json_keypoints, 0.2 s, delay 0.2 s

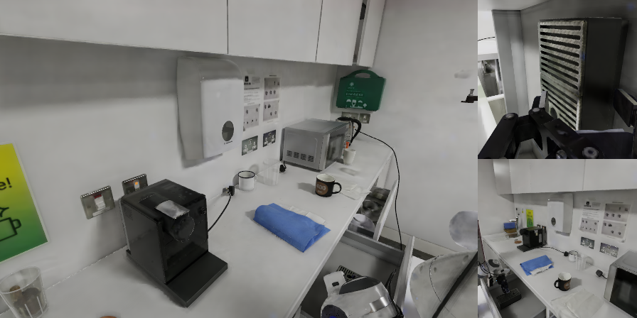R 301 34 -152, 1 -86 -50, -1 50 -86, 72. Camera 230 783 594, 60 -72 -35, -76 -64 0
{"arm": {"points": [300.8, 137.2, -91.8, 301.8, 10.3, -112.4, 301.1, 56.9, -192.2]}}

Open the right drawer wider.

{"arm": {"points": [299.0, 163.0, -73.8, 299.9, 36.2, -94.7, 299.3, 82.8, -174.3]}}
